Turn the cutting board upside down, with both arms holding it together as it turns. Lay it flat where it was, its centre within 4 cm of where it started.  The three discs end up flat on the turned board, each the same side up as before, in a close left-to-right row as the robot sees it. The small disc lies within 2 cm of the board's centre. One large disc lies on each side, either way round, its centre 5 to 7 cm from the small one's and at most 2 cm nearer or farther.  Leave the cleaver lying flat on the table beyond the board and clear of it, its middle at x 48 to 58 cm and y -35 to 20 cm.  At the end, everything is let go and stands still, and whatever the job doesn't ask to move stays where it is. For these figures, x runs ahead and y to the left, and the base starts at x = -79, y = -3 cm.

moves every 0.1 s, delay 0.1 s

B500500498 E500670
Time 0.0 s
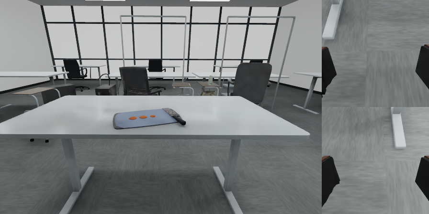C519 R612706383498568573600501502072e618659251 L385707380500568573600499501072e381658249 E500531

R498502499 L500499501 E500670
R498502499 L500498501 E500623
R498501500 E500553
E500511
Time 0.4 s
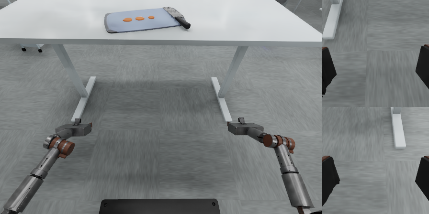C551 R611696371499568573600501501072e617649240 L384698370500568573600499501072e379649239 E500551

hold
hold
R495496497498500500500 L506496498498501500500
R490491494496499500500 L512493496496502501500
R479482489492498499500 L525485492493504501500
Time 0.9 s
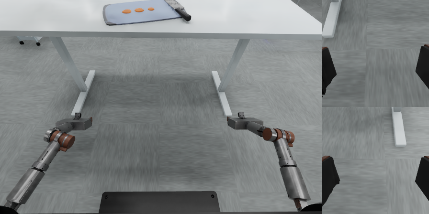C552 R610693378498571571600500503072e616647250 L387694376500571570600500501072e381646248 E500553

R470474485487497499500 L535479487490506501500
R462466483486497499500 L543473486488507502500
R459462481485497499500 L549470484486507502500
R457461482484496499500 L551468485486508502500
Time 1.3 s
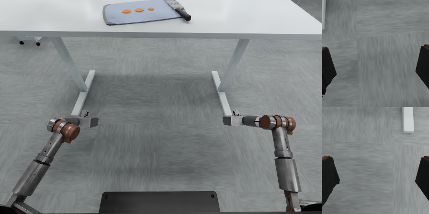C552 R595681368497586551600499507072e608646260 L404684368503584554600502491072e387646257 E500553

R457460482484496499500 L550468485486508502500
R461464485486497499500 L550467485487508502500
R466469488488497499500 L551467485487508501500
R474477491492497500500 L545472487488507501500e524485540
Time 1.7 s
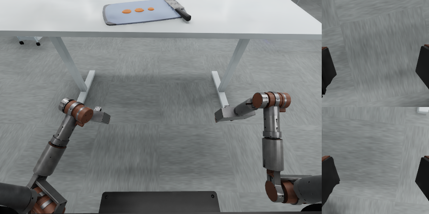C552 R579666359497596529599499512072e598642275 L426671360505594533598502479072e398642273 E500553

R482483495495498500500 L539475489490506501500e517484537
R491492497497499500500e500495512 L527481492493505501500
R497497501e506499505 L520487495495504501500
L510494498497501501500
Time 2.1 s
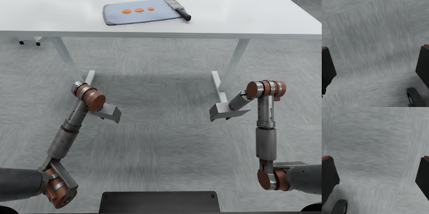C552 R574662358496597525599500514072e594639282 L439663356506598520596500471072e405638285 E500553

L503497501e496498506
Le493500503
hold
hold
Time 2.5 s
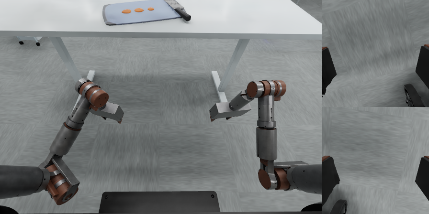C552 R574662358496597525599500514072e594638282 L440663356506598519596500471072e406636287 E500553

hold
R500493500e500493500 L500493500e499493500
R500486500e500486500 L500486500e499486500
R500482500e500482500 L500482500e499483499
R500482500e500482500 L500482500e500483499
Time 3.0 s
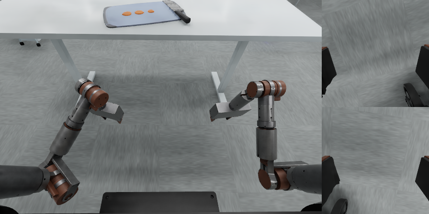C553 R575658359496597525599500513072e595635284 L441658359506598519595500470072e407632290 E500553

R500482500e500482500 L500483500e500483499
R500482500e500482500 L500482500e499483499
R500483500e500482500 L500482500e499483500
R500483500e500483500 L500482500e500483499
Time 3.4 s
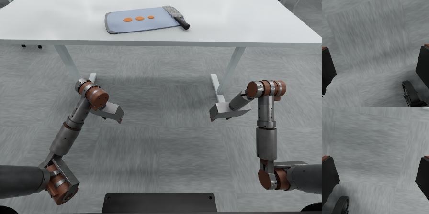C553 R577660355496597525599500513072e597638280 L443661355506598519595500470072e409635286 E500553

R500482500e500482500 L500482500e500483499
R500482500e500482500 L500483500e499483499
R500482500e500482500 L500482500e499483499
R500482500e500482500 L500482500e500483500
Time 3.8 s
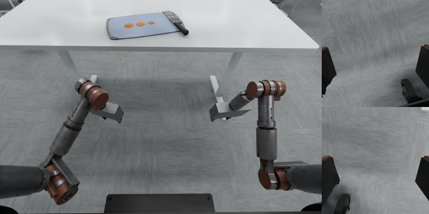C554 R574663355496597525599500513072e594641279 L440664354506598519596500470072e406638285 E500553

R500482500e500482500 L500483500e500483499
R500482500e500482500 L500482499e500483499
R500482500e500482500 L500482499e499483500
R500483500e500482500 L501483500e499483500
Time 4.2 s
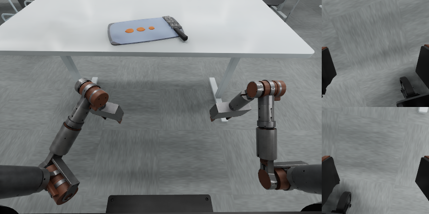C553 R576659353496597525599500514072e597637278 L443660352506598519596500471072e409634283 E500553

R500483500e500482500 L500482500e500483500
R500482500e500482500 L500482500e500482500
R500482500e500482500 L500482500e500482499
R500482500e500482500 L500482500e500483499
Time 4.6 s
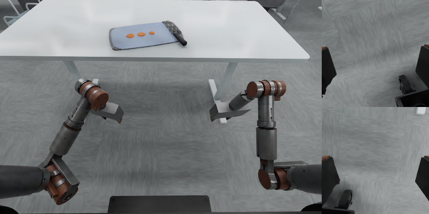C553 R578664362496597525599500516072e601641287 L445664357506598520596500473072e412639288 E500553

R500482500e500483500 L500483500e500483500
R500483499e500483500 L500483500e499483500
R500483500e500482500 L500482500e500482500
R500482500e500482500 L500482500e500482499
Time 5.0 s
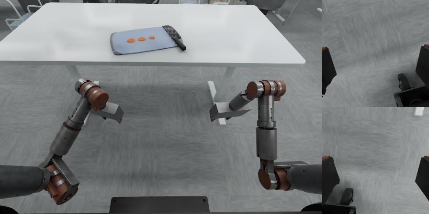C552 R575659359496597525599500516072e597636284 L442660355506598519596500473072e409634285 E500553

R500482500e500482500 L500482500e500482499
R500482500e500482500 L500482500e500483500
R500482500e500482500 L500482500e499483500
R500483500e500482500 L500483500e499483499
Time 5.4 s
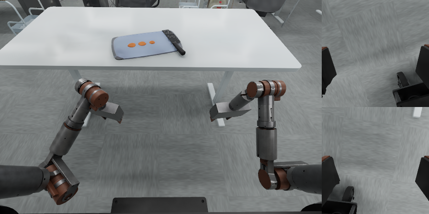C552 R578659356496597525599500514072e599637281 L444660354506598519596500471072e411634285 E500553

R500482500e500482500 L500482500e500483499
R500482500e500482500 L500482500e500483499
R500482500e500482500 L500482500e499483499
R500482500e500482500 L500482500e499483499
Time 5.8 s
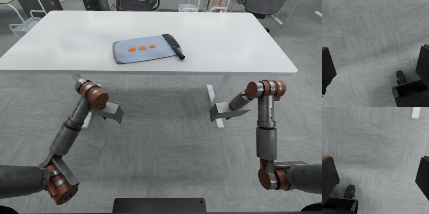C553 R576660358496597525599500514072e596637283 L442660357506598519596500471072e408634288 E500553

R500483500e500483500 L500483500e500483499
R500483500e500483500 L500483500e500483499
R500482500e500482500 L500482500e499483499
R500482500e500482500 L500482499e499482500
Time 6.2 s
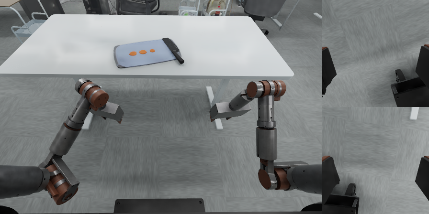C551 R574657361496597525599500514072e595635285 L441658359506598519596500471072e407632290 E500553

R500482500e500482500 L500483499e499483499
R501482500e500482500 L500482500e500483499
R500482500e500482500 L500482500e500483500
R500483500e500483500 L500482500e500483500
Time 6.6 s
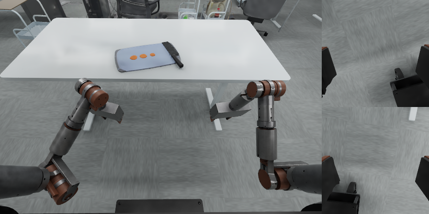C552 R573660363496597525599500515072e595638287 L440661360506598519596500472072e406635291 E500553

R500482500e500482500 L500482500e500483500
R500482500e500482500 L500483500e500482499
R500482500e500482500 L500482500e500482499
R500482500e500482500 L500482500e500482500
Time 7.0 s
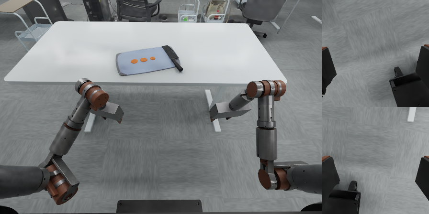C552 R576661356496597525599500514072e597638281 L443662355506598519596500471072e409636286 E500553

R500483500e500482500 L500483500e499483500
R500483500e500482500 L500482500e500483500
R500482500e500482500 L500482500e500483500
R500482500e499482500 L500482500e500483499
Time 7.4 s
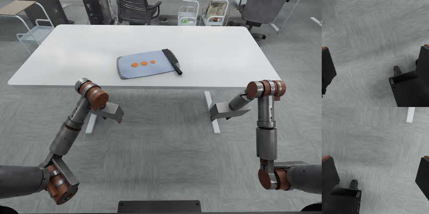C553 R574661357496597525599500514072e595639282 L440662356506598519596500471072e406636287 E500553

R500482500e500482500 L500482500e500483499
R500482500e500482500 L500483500e499483499
R500482500e500482500 L500483500e499483499
R500482500e500482500 L500482499e500483500
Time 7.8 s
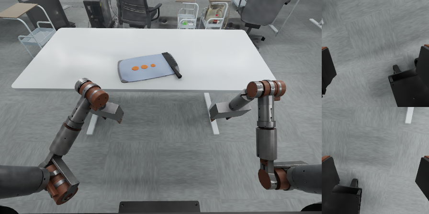C553 R570657357496597525599500514072e591634281 L437658355506598519596500471072e403632286 E500553

R500482500e500482500 L500482500e500483500
R500482500e500482500 L500482500e500482500
R500482500e500482500 L500482500e500483500
R500482500e500482500 L500483500e500483500
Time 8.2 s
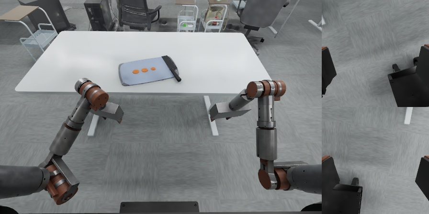C553 R577662357496597525599500515072e599640282 L444662355506598519596500472072e410637285 E500553

R500483500e500482500 L500483500e500483499
R500489500e500488500 L500488500e500488500
R500495500e500495500 L500495500e499495500
Re500498500 Le499499499
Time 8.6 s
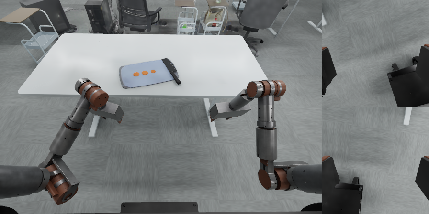C553 R576667359496597525599500513072e596645284 L442668359506598519595500470072e408642291 E500553

Re500498500 Le500499499
Re500498500 Le500499499
Re500498500 Le500499499
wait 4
B505501500
B510502499
B514503499
B517504500
B518505500
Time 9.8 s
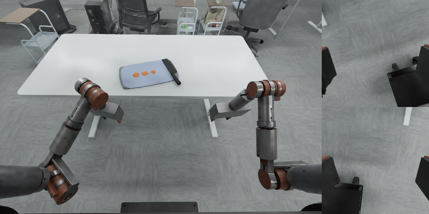C553 R575667361496597525599500513072e595645285 L442668361506598519595500470072e407642292 E500553

B518505500
B518505500
B518505499
B518505499
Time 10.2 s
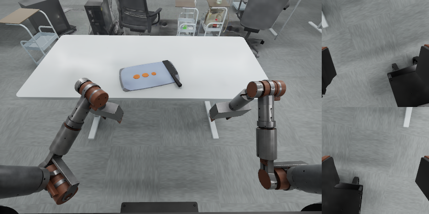C553 R573664361496597525599500514072e594642286 L439665360506598519596500471072e405639291 E500553

B518505500
B518506500
B518506500
B518506499
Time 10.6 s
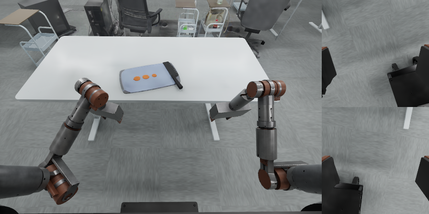C553 R575662358496597525599500514072e596640282 L442663357506598519596500471072e408637288 E500553

B518505499
B518505500
B518505500
B518505500
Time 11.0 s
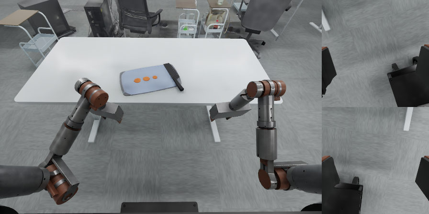C553 R577664359496597525599500514072e597641283 L443664358506598519596500471072e409638289 E500553

B518505499
B518505499
B518505500
B518505500
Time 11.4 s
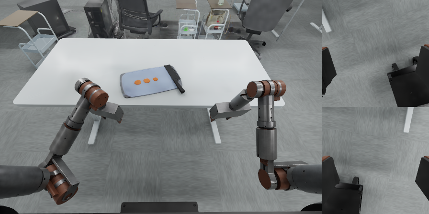C553 R576665354496597525599500514072e597643279 L443666353506598519596500471072e408640285 E500553

B518505500
B518505499
B518505499
B518505500
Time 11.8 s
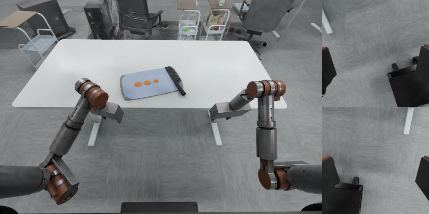C553 R572663357497597525599500512072e591641281 L438664357506598519595500470072e403638289 E500553

B518505500
B518505499
B518505499
B518505500
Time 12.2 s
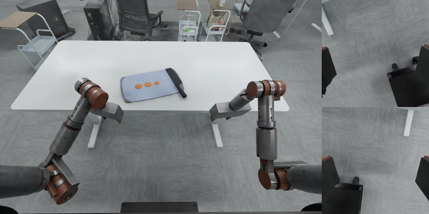C552 R575666360496597525599500514072e595643284 L441666359506598519596500471072e407641290 E500553

B518506500
B518506500
B518506500
B519505499
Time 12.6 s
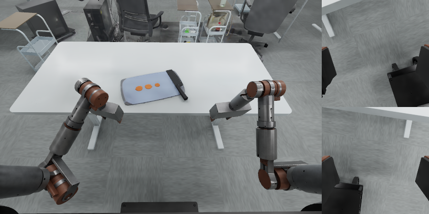C554 R574662354496597525599500514072e594640278 L440663353506598519596500471072e406637284 E500553

B519505499
B518505499
B518505500
B518505500
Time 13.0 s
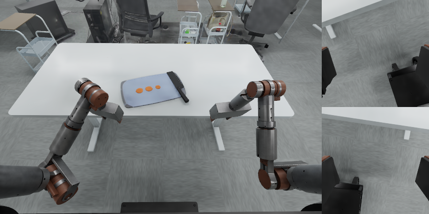C553 R574662356496597525599500514072e595640281 L441663355506598519596500471072e407637286 E500553

B518505500
B518505499
B518505499
B518505500
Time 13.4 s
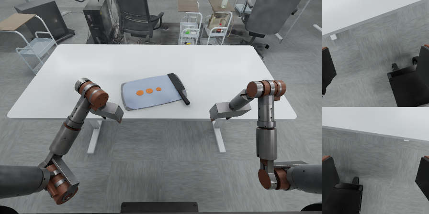C553 R579662357496597525599500513072e599639281 L445662356506598519596500471072e411636287 E500553

B518505500
B518505500
B518505499
B518505499
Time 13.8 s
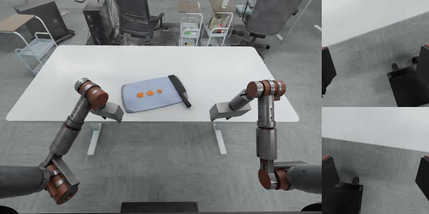C553 R573663358496597525599500514072e594641283 L440664356506598519596500471072e406638287 E500553

B518505500
B518505500
B518505500
B518506499
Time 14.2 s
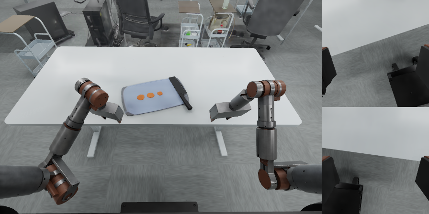C553 R574659359496597525599500513072e595637284 L441660358506598519596500471072e407634290 E500553

B518506499
B518506500
B518505500
B518505499
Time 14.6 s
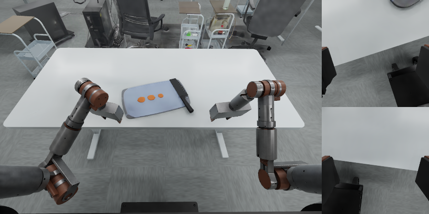C554 R577667355496597525599500514072e598644280 L443667354506598519596500471072e409641285 E500553

B518505499
B518505500
B518505500
B518505499
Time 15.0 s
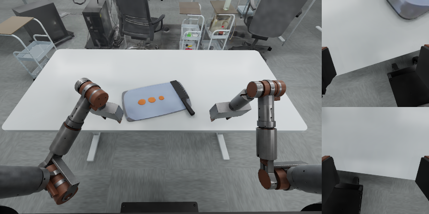C553 R579663357496597525599500513072e599640281 L445663356506598519596500470072e411637287 E500553

B518505500
B518505500
B518505500
B518505499
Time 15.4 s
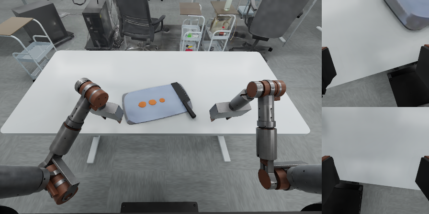C553 R574662357496597525599500515072e596640282 L441663354506598520596500472072e408637285 E500553

B518505499
B518505499
B518505500
B518505500
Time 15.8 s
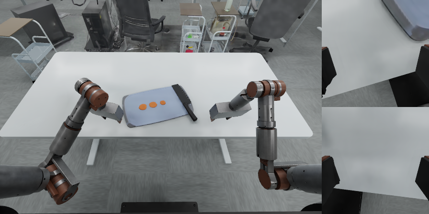C552 R576661357496597525599500514072e597639281 L442662355506598519596500471072e408636285 E500553

B518505500
B518506500
B518506499
B518506499
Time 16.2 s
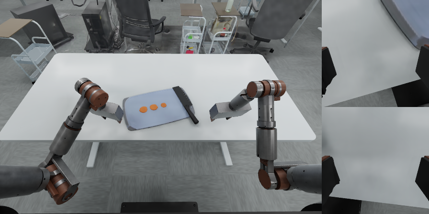C553 R574662358496597525599500514072e595639282 L441662356506598519596500471072e407637287 E500553

B519505500
B519505500
B519505500
B518505500
